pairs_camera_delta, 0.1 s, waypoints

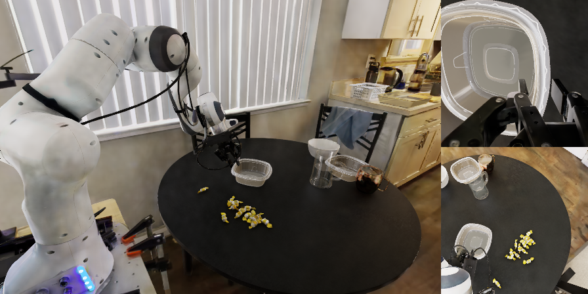R 66 79 1096, 39 88 26, -86 25 45, 32. Camera 583, 1 -91 -41

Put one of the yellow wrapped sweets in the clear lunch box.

position x=-16 y=-29 z=-108 rotation rx=+5.2 ry=+7.4 rz=+14.7 grip=-1
